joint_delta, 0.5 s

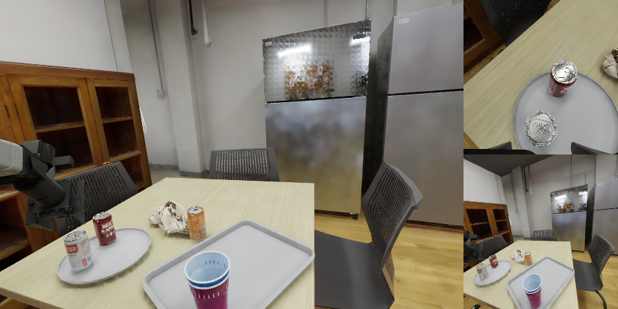R joints 31 106 76 -15 0 0, 411 245 160, 62 37 -70, 51 -86 0, 74. Camera -31 -349 452, 94 24 -23, 23 -97 -8

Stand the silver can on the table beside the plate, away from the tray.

R498590497592496498501
